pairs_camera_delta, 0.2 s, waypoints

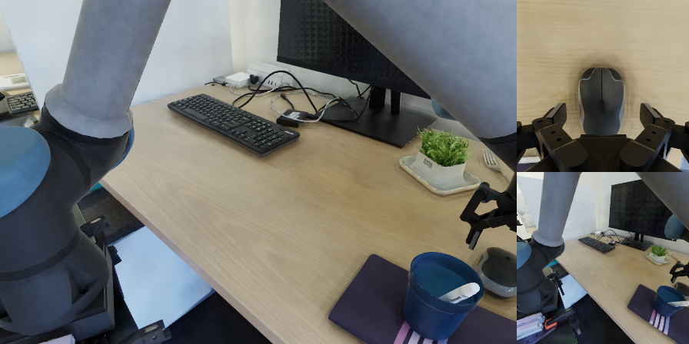R 357 124 475, 2 84 54, 73 36 -58, 85. Camera 407, -2 -84 -54

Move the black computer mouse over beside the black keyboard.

position x=-1 y=+15 z=+11 rotation rx=+0.1 ry=-0.2 rz=+0.1 grip=+1
